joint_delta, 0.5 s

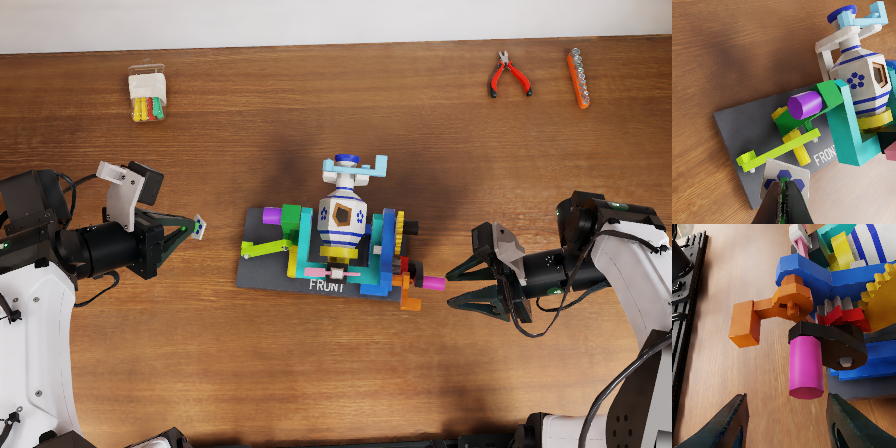R joints -11 89 54 -76 -59 -98, 222 -144 159, -1 88 -47, 96 -12 -26, 40. L joints 19 79 61 -53 51 35, 311 219 203, 44 -68 -59, -53 -72 44, 3. Camera 33 35 906, 36 -2 -93, -4 -100 1

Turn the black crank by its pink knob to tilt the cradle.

R497512514496508492501 L500500500500500500497
